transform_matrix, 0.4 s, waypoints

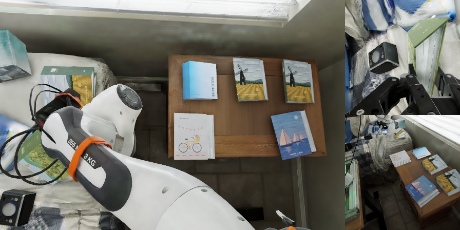R 451 610 162, -28 71 -64, 67 -34 -67, 29. Camera 427 323 876, 15 -9 -98, -5 -100 8
matrix: 0.691 0.665 -0.282 0.451 0.615 -0.337 0.713 0.610 0.379 -0.666 -0.642 0.162; gripper: 0.029

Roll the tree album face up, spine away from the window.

matrix: 0.535 0.808 -0.248 0.440 0.704 -0.264 0.659 0.595 0.467 -0.527 -0.710 0.187; gripper: 0.000
